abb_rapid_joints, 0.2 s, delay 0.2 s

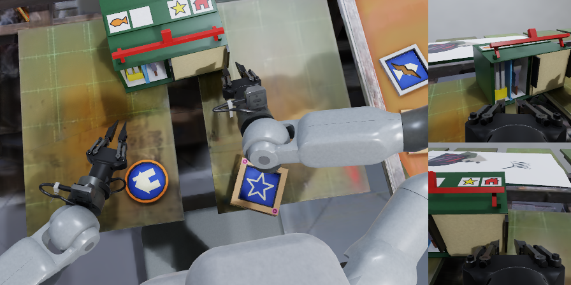R joints 38 42 -88 126 116 8 66, 546 -117 122, 81 7 -58, 8 -100 0, 29. L joints 58 -9 5 -137 -69 7 -32, 444 170 129, 86 -35 -37, -38 -93 0, 19. Camera 112 5 1153, 24 -4 -97, -18 -98 0
T_ROB_R: MoveAbsJ [37.8,41.7,-87.8,125.9,116.1,8.0,65.9], vmax, fine, tool0;
T_ROB_R: g_MoveTo 28.7;
T_ROB_L: MoveAbsJ [58.0,-8.6,4.6,-137.4,-69.1,7.3,-32.2], vmax, fine, tool0;
T_ROB_L: g_MoveTo 19.4;

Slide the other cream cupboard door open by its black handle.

T_ROB_R: MoveAbsJ [35.5,44.9,-87.7,120.6,115.7,8.5,63.5], vmax, fine, tool0;
T_ROB_R: g_MoveTo 22.0;
T_ROB_L: g_MoveTo 18.8;
